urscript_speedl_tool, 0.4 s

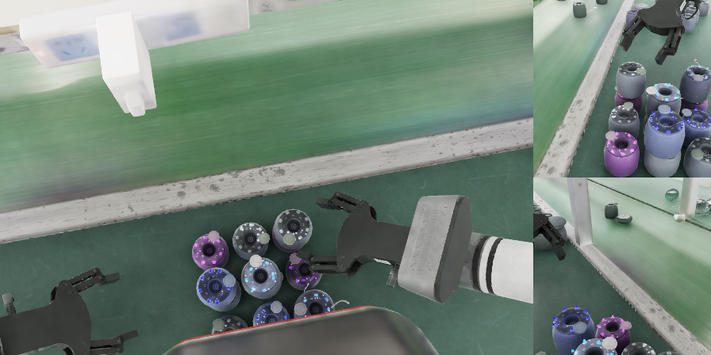R 66 662 128, -75 60 28, 35 0 94, 66. L -183 660 32, 71 64 28, 36 0 -93, 66. Camera 783, 0 96 29, 100 0 0

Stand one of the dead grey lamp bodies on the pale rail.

speedl(in_tool([0.014, -0.005, 0.019, -0.04, 0.02, 0.00]), a=5) # right
rq_move(0) # right
speedl(in_tool([0.000, 0.000, 0.000, 0.00, 0.00, 0.00]), a=5) # left
rq_move(0) # left
